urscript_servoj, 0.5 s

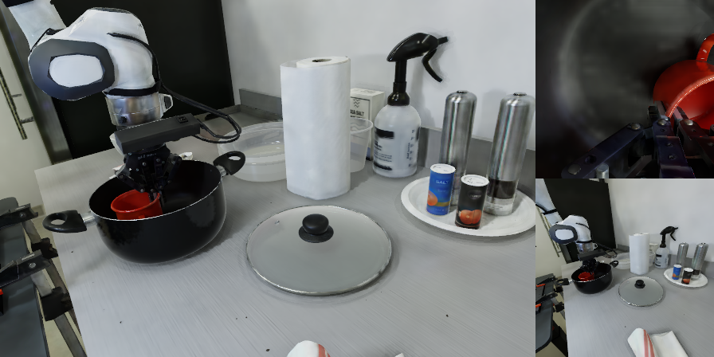R joints -3 19 -3 -149 1 167 -96, 420 -49 65, -2 0 -100, -100 3 2, 5. Camera 255 -683 384, 51 74 -43, 79 -60 -10
servoj([-0.0586, 0.3337, -0.0577, -2.5972, 0.0214, 2.9133, -1.6781])
rq_move(241)

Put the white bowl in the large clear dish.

servoj([-0.0583, 0.3389, -0.0569, -2.5983, 0.0215, 2.9221, -1.6780])
rq_move(150)
